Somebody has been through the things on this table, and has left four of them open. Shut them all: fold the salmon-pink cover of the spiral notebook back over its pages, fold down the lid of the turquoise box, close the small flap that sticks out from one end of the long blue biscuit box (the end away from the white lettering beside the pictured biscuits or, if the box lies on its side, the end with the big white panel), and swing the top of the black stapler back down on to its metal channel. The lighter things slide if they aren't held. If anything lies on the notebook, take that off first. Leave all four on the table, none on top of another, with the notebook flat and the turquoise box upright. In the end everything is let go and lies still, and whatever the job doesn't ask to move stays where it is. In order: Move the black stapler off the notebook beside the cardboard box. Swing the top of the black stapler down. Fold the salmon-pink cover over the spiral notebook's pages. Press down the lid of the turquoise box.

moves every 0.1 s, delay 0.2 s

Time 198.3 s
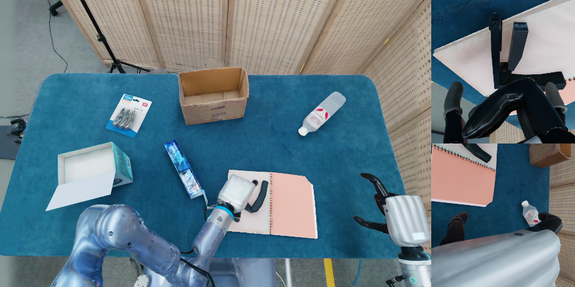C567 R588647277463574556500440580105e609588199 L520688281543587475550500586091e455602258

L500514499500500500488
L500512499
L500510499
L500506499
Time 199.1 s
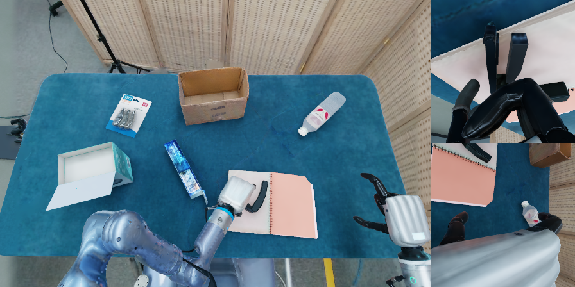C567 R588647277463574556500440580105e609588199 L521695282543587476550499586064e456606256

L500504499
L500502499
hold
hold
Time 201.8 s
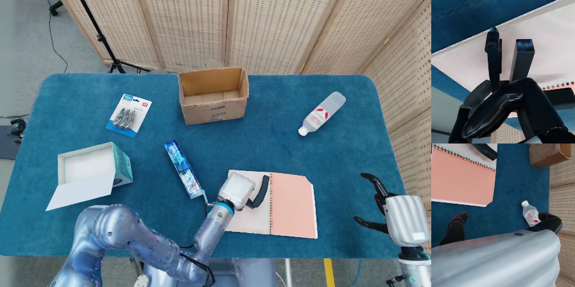C567 R588647277463574556500440580105e609588199 L520689287543586474551500586025e452601259

L493496530
L492498530500501500490
L492499533
L491499532
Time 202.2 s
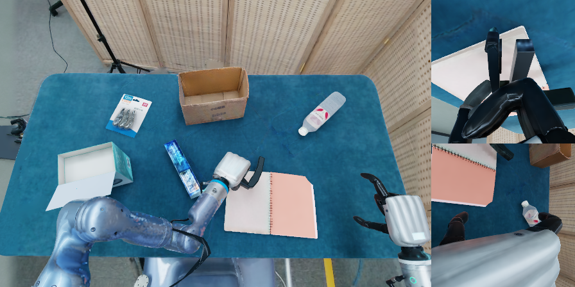C567 R588647277463574556500440580105e609588199 L517687301543586474552500586025e448597261

L492503530501501501490
L492507530
L492508528
L495513520
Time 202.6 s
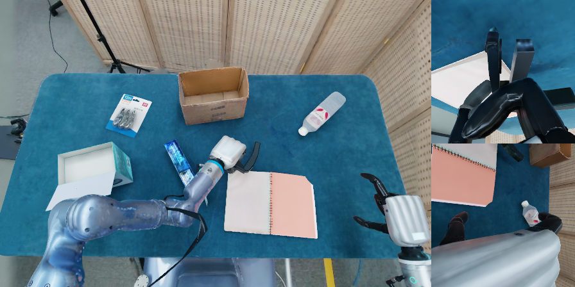C567 R588647277463574556500440580105e609588199 L514687315543587475552499585025e445598261

L498515513
L498514508499502500490
L498511507
L497509507
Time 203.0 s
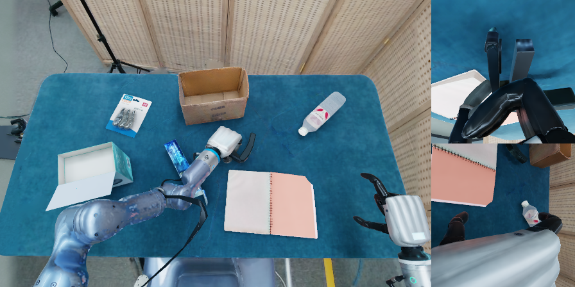C567 R588647277463574556500440580105e609588199 L512692323542587474553500585025e445604260

L500506503
L500506501
L500507501
L500509500
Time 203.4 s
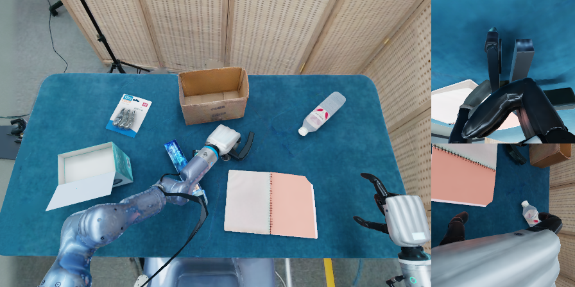C567 R588647277463574556500440580105e609588199 L511694325542587474553500585025e445608258

L500509500
L500508500
L500505500
L500502499
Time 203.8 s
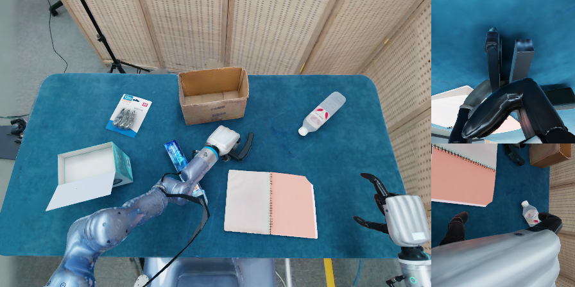C567 R588647277463574556500440580105e609588199 L511697325542587474554500584025e446611257

hold
hold
hold
hold
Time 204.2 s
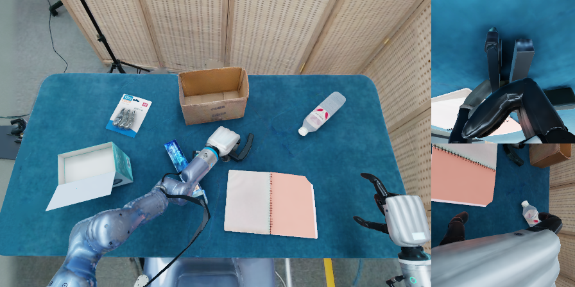C567 R588647277463574556500440580105e609588199 L512698325542587473554500584025e446612257

L500500501500500500540
L500500501500500500540
L500500500500500500538
L501501498499500500519
L500501498500500500509
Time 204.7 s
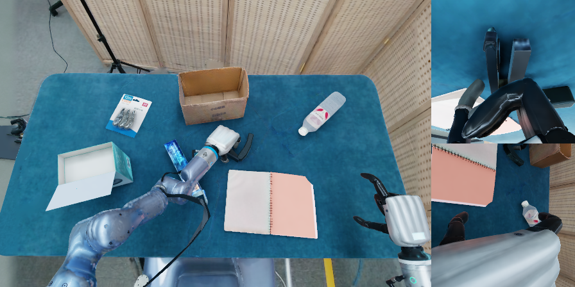C567 R588647277463574556500440580105e609588199 L511697325542587474553500585062e446612257

hold
hold
hold
hold
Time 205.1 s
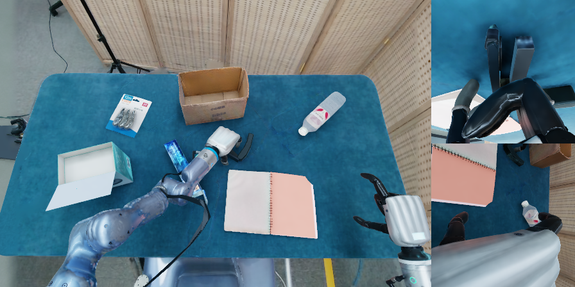C567 R588647277463574556500440580105e609588199 L511698325542587474553500584065e446610257

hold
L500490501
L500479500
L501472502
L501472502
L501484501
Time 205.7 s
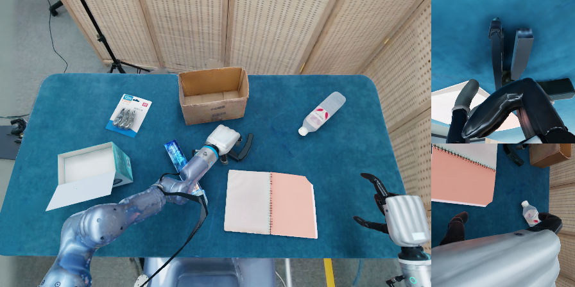C567 R588647277463574556500440580105e609588199 L511690325542587474554500584065e444605260

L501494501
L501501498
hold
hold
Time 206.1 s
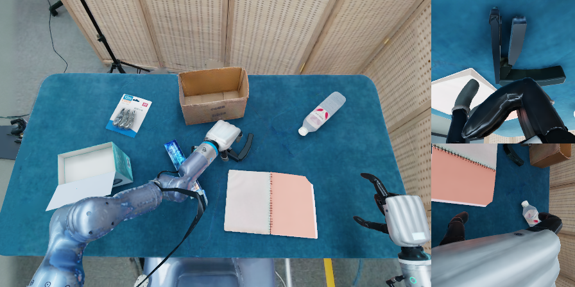C567 R588647277463574556500440580105e609588199 L511687325542587474553500585065e443601261

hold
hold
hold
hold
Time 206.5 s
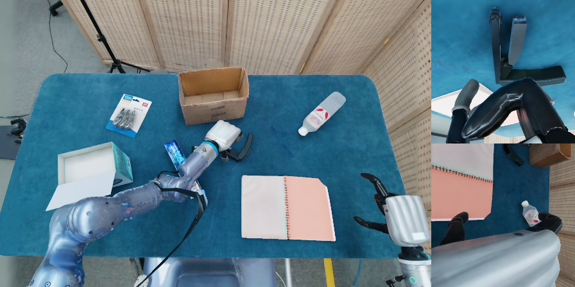C567 R588647277463574556500440580105e609588199 L511687325542587474553500585065e443601261

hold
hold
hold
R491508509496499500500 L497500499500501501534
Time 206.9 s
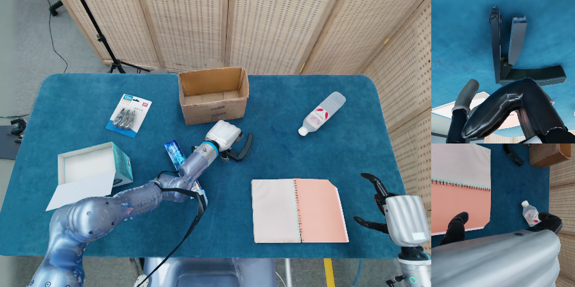C567 R588647277463574556500440580105e609588201 L511687325542587474553500585065e443600261

R482516518492497500500 L494499497500502502534
R484511514494497500500 L494499499500501502516
R485511514494498500500 L493499501
R482516519491498500500 L493498499500501502500
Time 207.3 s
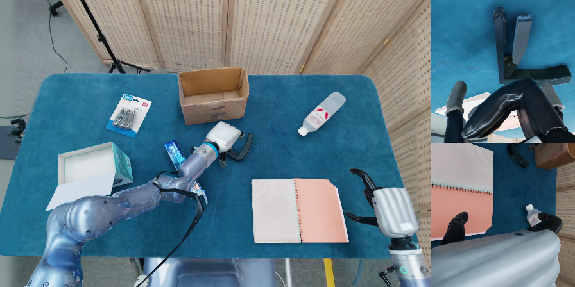C567 R583651282461578549498446584105e609587204 L510687324540588473555501583097e443599262

R478516521491497500500 L491498500
R478516521492497500500 L491498500501501502500
R478518521491497500500 L490499498501502502500
R478517520491497500500 L490499499501502502500
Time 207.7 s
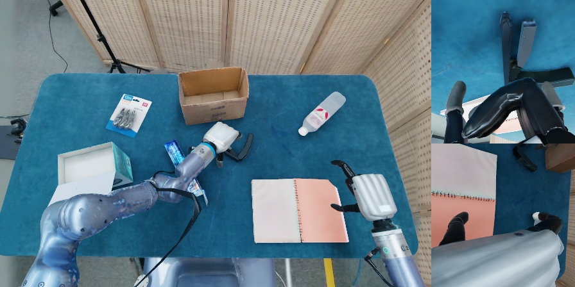C567 R575659291460584536495458591105e607586213 L507687322537589472557502582097e441597262

R477516521491497501500 L489498500501501503500
R476517521490497501500 L489498498501502503500
R478517520491497500500 L491498498501502502500
R478517521491496500500 L490499499501501502500
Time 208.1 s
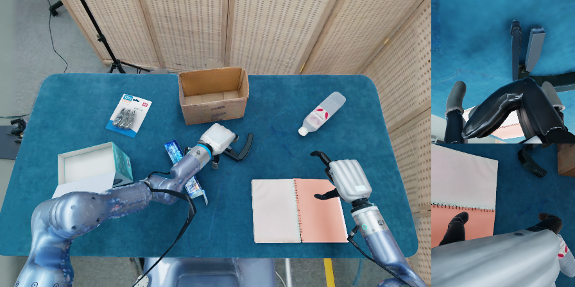C567 R566666299459588523491471595105e604586222 L504687321532590472560503580097e438595263

R477518522491496500500 L489498499501501503500
R478516521492497500500 L489498499500502503500
R478517520491497500500 L490498499500502502500
R478518522490497500500 L491499498501501502500
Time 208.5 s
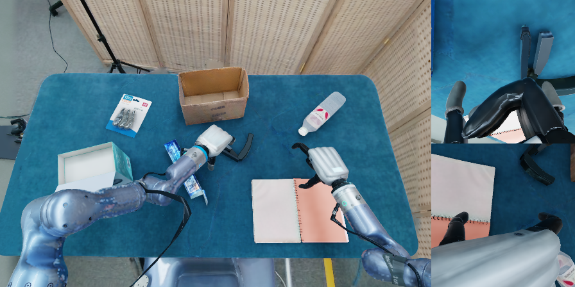C567 R558672307458590511487482597105e599586231 L501686320528592472562505579097e437593263

R478517521491497500500 L491499498501501502500
R478517520491497499500 L492498499500501502500
R479516519492497499500 L492498501501501502500
R482512517493497500500 L493499500
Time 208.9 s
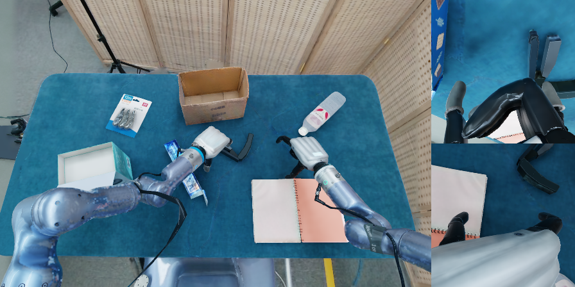C567 R550680315458591497483496599105e593587239 L498686319525593472563506577097e435591263

R486510512495498500500 L494499500500501501500
R489509510496498499500 L494499501
R490508508496499500500 L495499500500500501500
R493505507497499500500 L496500500
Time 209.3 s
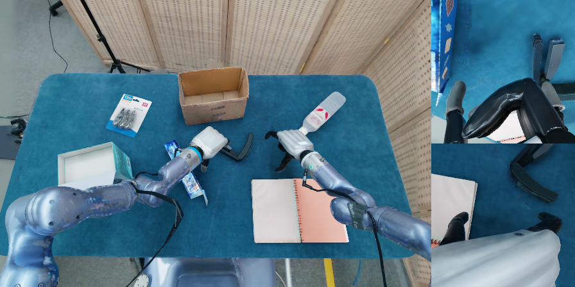C567 R544685321458590487481505598105e587590245 L496686318523593472565507576097e434590263

R494504506 L497499501
R495504505498498499500 L498499501501500501500
R494504504 L497499501
R495504505498499500500 L498498501
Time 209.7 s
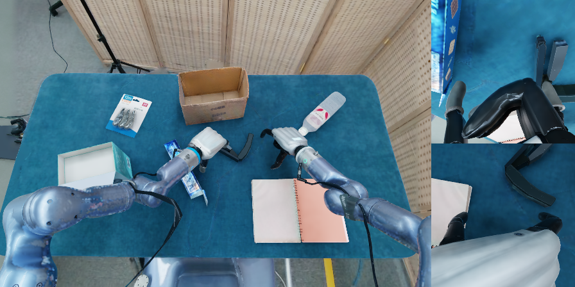C567 R542687323458589484479508598105e584592247 L495686317522593472565508576097e433590263

R494504504 L497498501
R497502503 L497499501
R498500501 L498499502
L498499502
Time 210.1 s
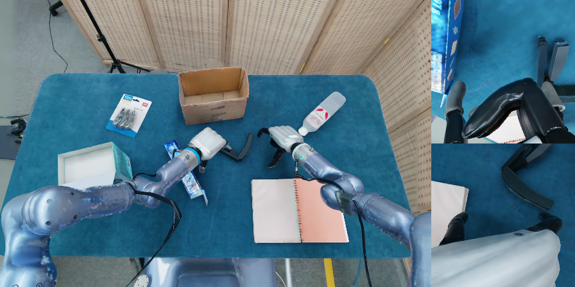C567 R540688325458589482479510597105e583594248 L495686317521594472565508576097e433589263

L498499502
L498499502
hold
hold
hold
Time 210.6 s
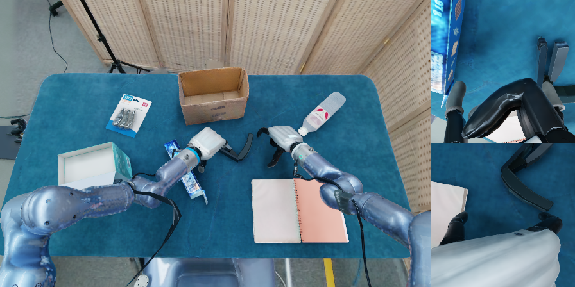C567 R540688325458589482479510597105e583595248 L494686318521594473564508576097e433590263

hold
R500504501499499499500 L500506501
R500508501 L500511502
R501508500 L501513498
R501508500 L501509497
R501508500 L501505498
R501507500499499500500 L502503499
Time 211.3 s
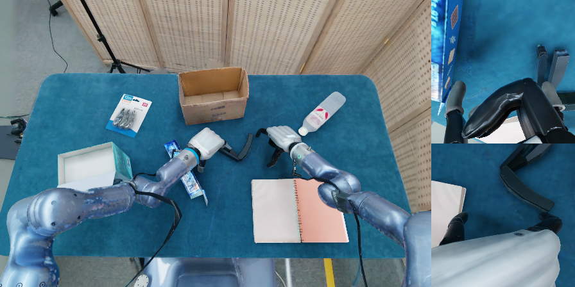C567 R540690325459589481478510597105e582597248 L494690318521594473564508576097e433593263

R501506500 L502504499
R503508500500498497500 L502505498
R500507499 L502505498
R500506500 L502505498
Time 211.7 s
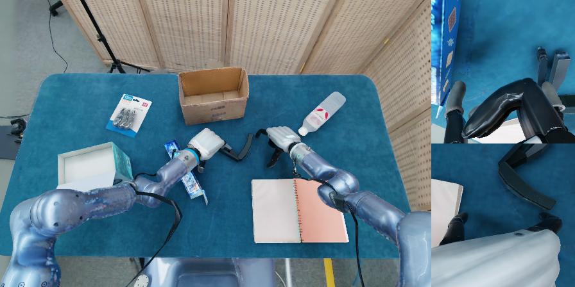C567 R540693326459589480477511597105e581599248 L494691319521594473564508576097e433594263

R501504500 L501503498
L501502497
L501502498
L501502498
